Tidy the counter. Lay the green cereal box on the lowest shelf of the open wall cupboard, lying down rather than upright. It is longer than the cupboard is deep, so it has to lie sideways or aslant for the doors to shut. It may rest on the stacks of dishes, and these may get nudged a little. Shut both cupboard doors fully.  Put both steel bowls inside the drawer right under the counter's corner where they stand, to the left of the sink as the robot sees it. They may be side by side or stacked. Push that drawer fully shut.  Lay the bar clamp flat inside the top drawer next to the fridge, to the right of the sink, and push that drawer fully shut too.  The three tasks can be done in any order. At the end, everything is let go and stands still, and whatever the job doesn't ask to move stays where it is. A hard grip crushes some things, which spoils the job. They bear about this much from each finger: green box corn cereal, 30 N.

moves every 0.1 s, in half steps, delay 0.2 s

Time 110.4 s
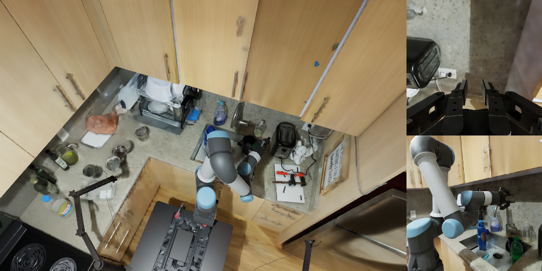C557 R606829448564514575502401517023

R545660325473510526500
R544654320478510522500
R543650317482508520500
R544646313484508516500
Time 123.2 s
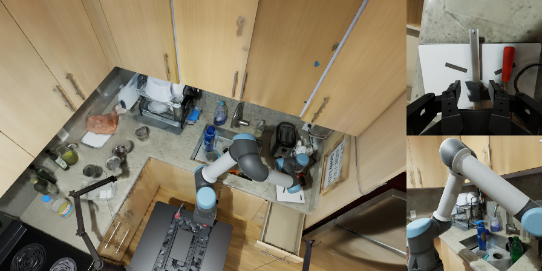C557 R652899414501600499510501600042

R500506504
R498504503
hold
hold
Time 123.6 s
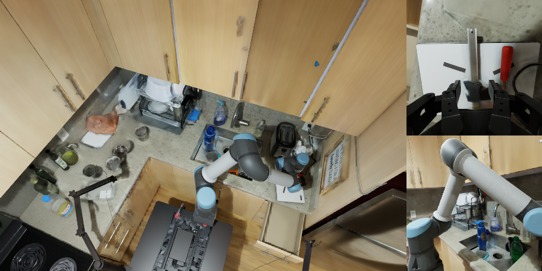C557 R652900415500600499509501600042

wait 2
R502520497502496501500
R506542494503492499500
R506574494503492499500
R504602493503494499500
R503608495
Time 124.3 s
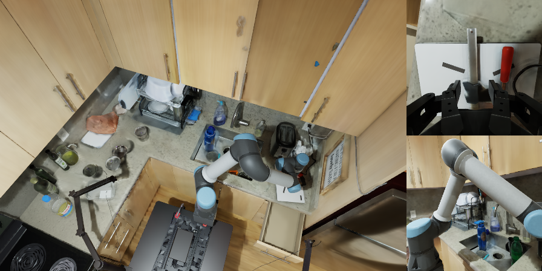C557 R652902415500600499508501600042

R500608496
R499592497
R497576498
R497552498
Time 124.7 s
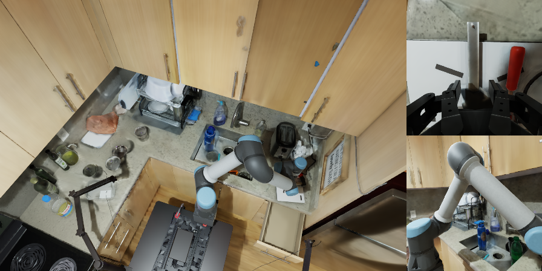C557 R653914415500600500506500600042

R497534498
R498520499500500500460
R498512499500500500460
R499506497500500500460
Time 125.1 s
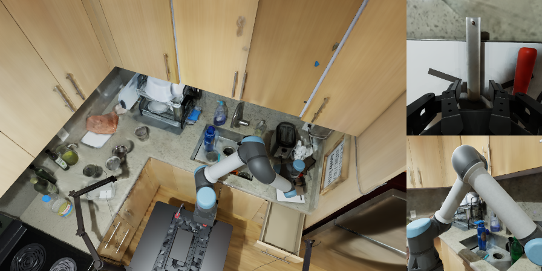C557 R653921415500600500506500600042

hold
R499498497499500502470
R498496499499500502481
R498496499499500502481
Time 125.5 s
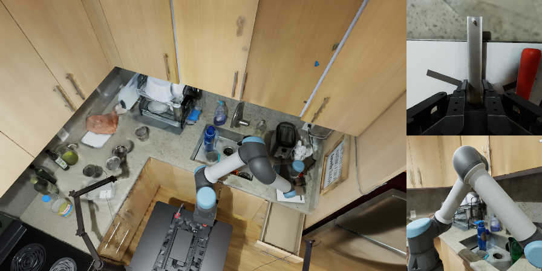C557 R653922415500600500506500600019

R500496500500500500481
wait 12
R492494482
R484490463
R471486426
R461482396499498502490
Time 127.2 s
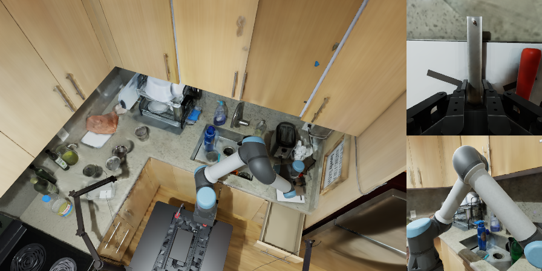C557 R652922414500600500506500600019

R460460369500486500490
R464438350500474500490
R472436332499450497490
R480440318499432497490
